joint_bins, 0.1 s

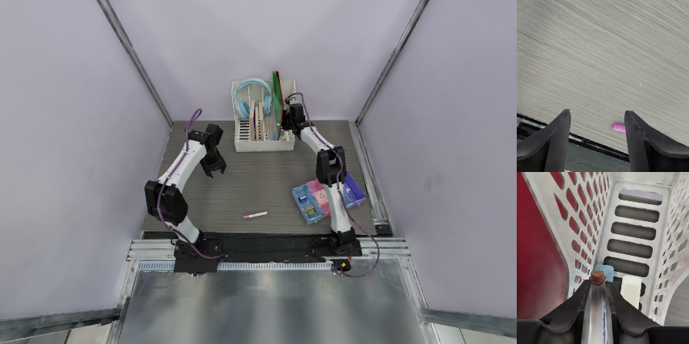R joints 17 141 123 -11 -1 8, 643 -109 114, 82 26 -50, 23 -96 -14, 12. L joints -17 96 89 -74 -10 -46, 299 221 170, 18 12 -98, 49 -87 -1, 42. Camera -167 10 966, 50 2 -86, 0 -100 -3

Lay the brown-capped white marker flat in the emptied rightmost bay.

128 128 127 129 129 128 0 128 128 128 128 128 128 118
